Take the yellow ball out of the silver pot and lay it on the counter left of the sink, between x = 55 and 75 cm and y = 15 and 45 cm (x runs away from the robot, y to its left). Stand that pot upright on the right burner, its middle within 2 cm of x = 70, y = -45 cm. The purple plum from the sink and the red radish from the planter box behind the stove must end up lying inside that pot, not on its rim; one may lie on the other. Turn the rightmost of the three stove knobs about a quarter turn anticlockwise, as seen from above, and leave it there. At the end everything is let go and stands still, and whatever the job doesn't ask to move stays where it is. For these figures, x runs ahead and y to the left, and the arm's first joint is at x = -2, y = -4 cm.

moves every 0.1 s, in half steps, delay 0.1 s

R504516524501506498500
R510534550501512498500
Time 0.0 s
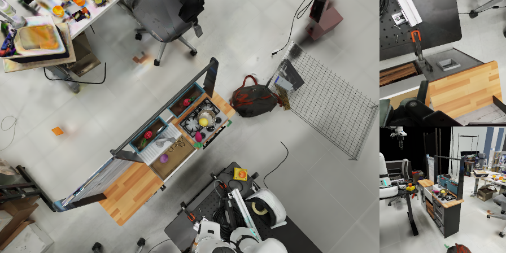C580 R502727175479595479419471450090e608678113

R512538557501514496500
R515548570499518496500
R517550577500520494500
R518554583502522494500
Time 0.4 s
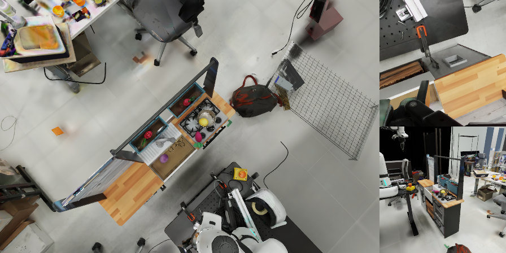C580 R503732182478596480415472456090e605677114

R515544568502516494500
R515544568502518494500
R517546570502518494500
R518550581502522494500
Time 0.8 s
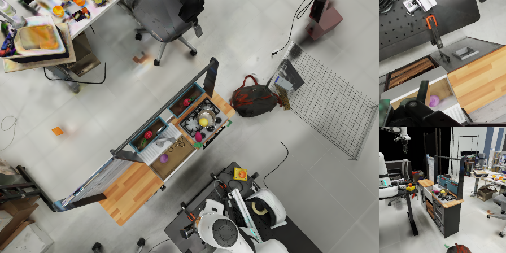C580 R505739192479596483411474463090e601674116

R516542566502518494500
R515544568500520494500
R517546570500520494500
R519550579500524494500
